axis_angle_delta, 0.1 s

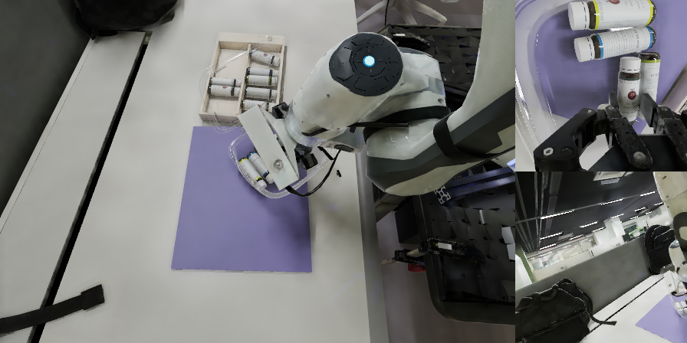R 418 14 30, 19 -28 -94, 52 -79 34, 33. Camera 452 351 566, 3 -45 -89, -100 -7 0

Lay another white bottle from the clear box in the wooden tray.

position: 0.0 0.0 0.0; rotation: 0.04 0.47 0.88 0.1; gripper: 2.9
